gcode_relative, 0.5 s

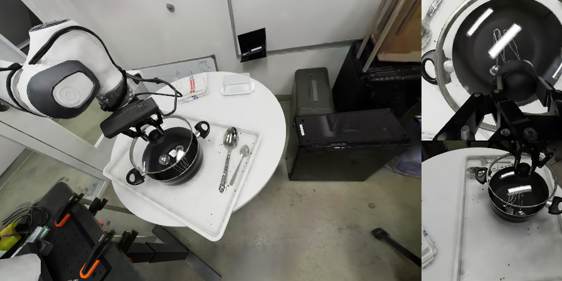R 501 -31 221, 0 1 -100, -86 50 0, 46. Camera 391 -463 604, 35 49 -80, 52 -81 -26

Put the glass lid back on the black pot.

G91 G1 X-0.7 Y-0.8 Z-32.9 A0.0 B0.0 C0.0 S5.6
